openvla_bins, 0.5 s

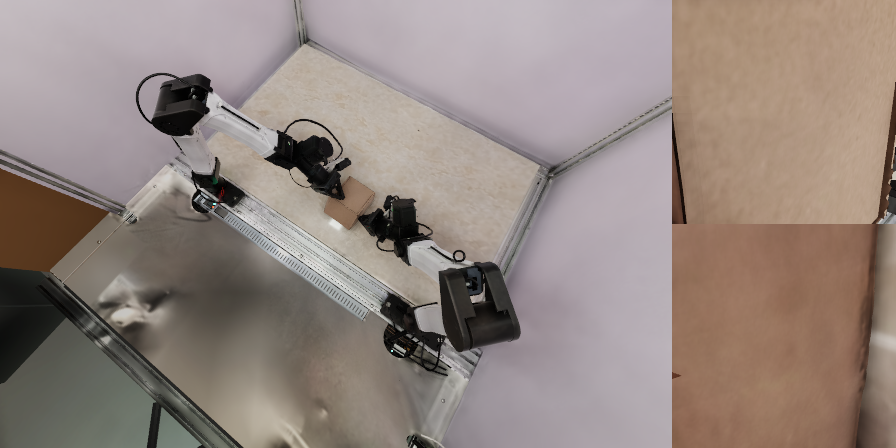R 87 -17 820, -61 -28 74, 51 58 63, 0. L 16 -92 811, 66 56 50, 53 13 -84, 0. Camera 819, 0 -30 -96

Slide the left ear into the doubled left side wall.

148 137 110 128 128 128 0 128 128 128 128 128 128 0
